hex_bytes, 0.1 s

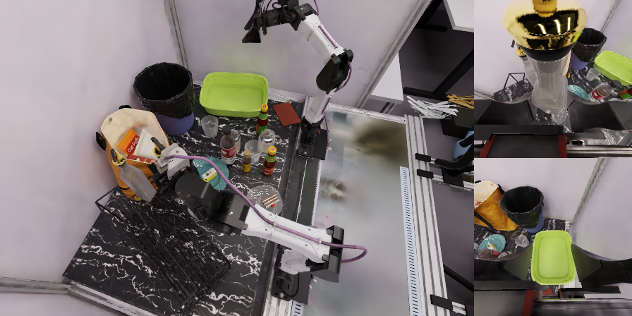R 36 568 951, -96 26 10, 11 1 99, 86. L -192 585 310, -66 16 73, 74 2 67, 55. Camera 972, 0 86 52, 100 0 0

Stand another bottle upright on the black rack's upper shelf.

8008008008008008000007D87A68618557EF7FCD41
